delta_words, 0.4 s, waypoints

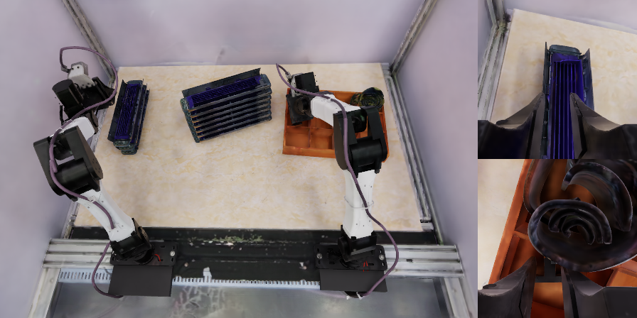R 159 933 673, -13 82 56, 98 0 22, 26. L -491 796 711, 7 28 96, 97 -25 1, 27. Camera 956, -5 88 48, 100 6 0

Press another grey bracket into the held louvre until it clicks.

R open 1 L left 5 down 22 near 1 tipnear 2 ccw 1 open 1
